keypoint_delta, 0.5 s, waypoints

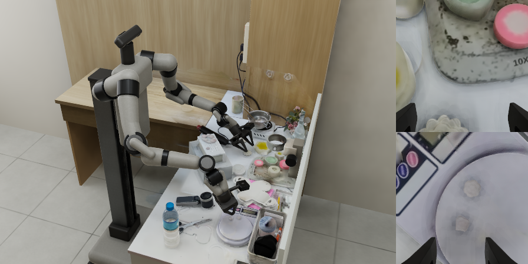R 132 1216 1211, 31 94 14, 42 0 -91, 33. L 260 1251 1692, 60 67 -43, -58 0 -81, 62. Camera 1310, 0 56 83, 100 0 0

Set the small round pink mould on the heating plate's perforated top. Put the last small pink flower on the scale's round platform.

R500500500498500504502500496 L501479406532498525502500532
